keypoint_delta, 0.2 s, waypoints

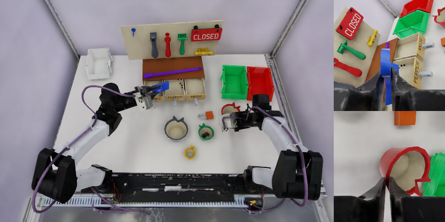R 281 882 439, -49 80 36, -10 -46 88, 7. L -52 686 482, 93 0 36, 26 67 -69, 9. Camera 957, -2 87 49, 100 3 0

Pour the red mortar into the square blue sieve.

R501507500497497505499503493 L506487490489517523494529511
